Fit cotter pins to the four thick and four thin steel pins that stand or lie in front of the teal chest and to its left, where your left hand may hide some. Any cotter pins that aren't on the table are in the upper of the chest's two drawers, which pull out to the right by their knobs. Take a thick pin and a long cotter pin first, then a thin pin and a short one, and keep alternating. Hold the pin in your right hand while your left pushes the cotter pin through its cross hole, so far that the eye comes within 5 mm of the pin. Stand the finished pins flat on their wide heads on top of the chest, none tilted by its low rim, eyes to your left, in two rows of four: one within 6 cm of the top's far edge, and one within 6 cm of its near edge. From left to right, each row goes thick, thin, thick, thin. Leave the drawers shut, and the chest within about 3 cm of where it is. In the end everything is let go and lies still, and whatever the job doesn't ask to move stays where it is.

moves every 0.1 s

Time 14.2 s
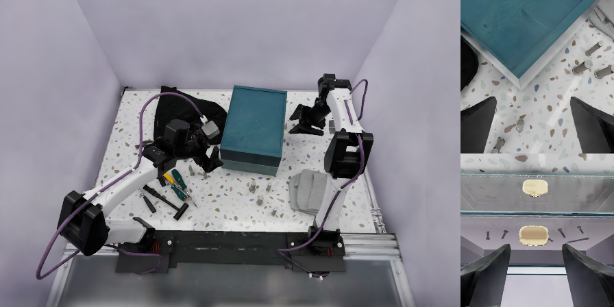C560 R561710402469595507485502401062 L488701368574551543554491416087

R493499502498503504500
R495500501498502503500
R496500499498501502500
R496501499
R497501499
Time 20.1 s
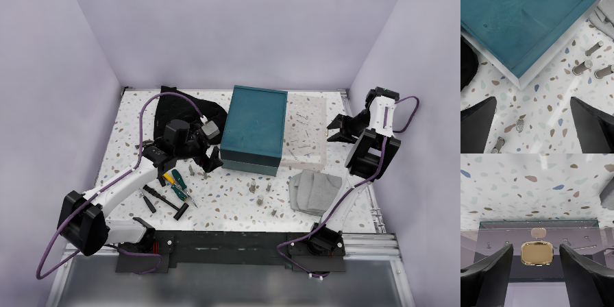C560 R599716396466594507482501402056 L488701368574551543554491416087

hold
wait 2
R500495501501500497500
R502489500502500495500
R504483500502501492500
R504476501504501491500
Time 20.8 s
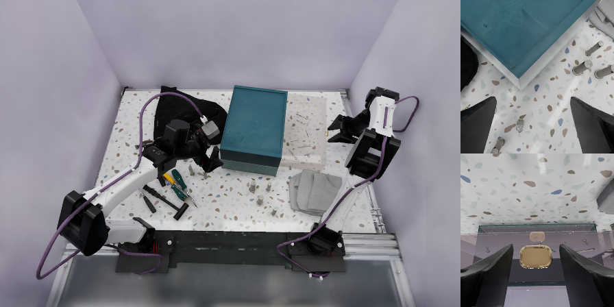C560 R600716395470595506483500402056 L488701368574551543554491416087

R504468501505501488500
R503461501506501487500
R503453500508500484500
R501448501508499482500
R498444499509498480500
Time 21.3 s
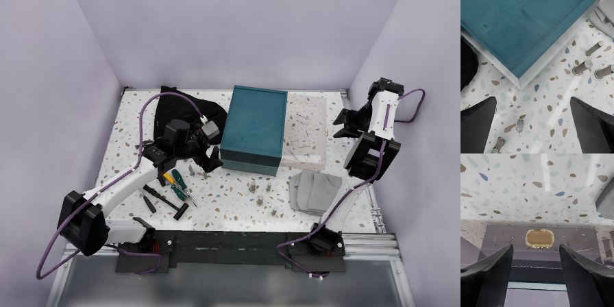C560 R603707396484598510484507401056 L488701368574551543554491416087

R496442499509497478500
R490447493508495476500
R485451489508494474500
R475465482506492474500
R469478478505491474500
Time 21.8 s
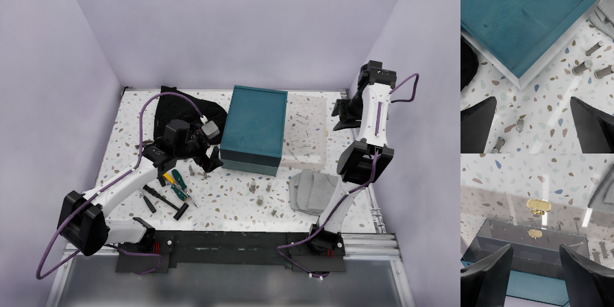C560 R596693393509599514499514401056 L488701368574551543554491416087

R477489483504494480500
R481496490505494482500
R486500497506495484500
R486503495505495485500
R487498498506496487500
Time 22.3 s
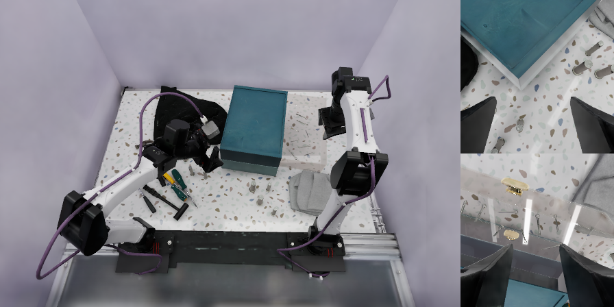C560 R585695386524596513515509402056 L488701368574551543554491416087

R488494501506495488500
R492494503505494488500
R493497502504494489500
R493498501503494490500
R495497501503495492500
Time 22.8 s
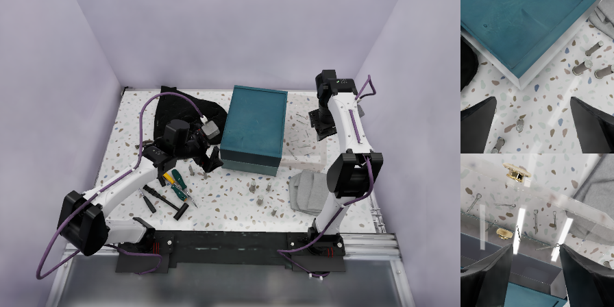C560 R581697386532594514524506403056 L488701368574551543554491416087

R497494504502494491500
R497494506500493491500
R496494508498492490500
R496495509497492490500
R498497506498494492500
